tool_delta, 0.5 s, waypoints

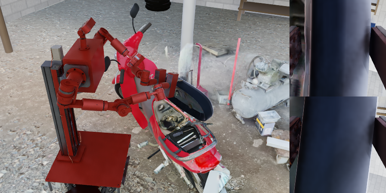R 249 1052 1694, 56 39 73, 19 -92 34, 48. L 192 1070 1793, 65 30 69, 9 -94 32, 46. Camera 1937, 0 56 83, 100 0 0

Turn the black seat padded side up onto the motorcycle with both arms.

R515481476490497497461 L509487474496492498494
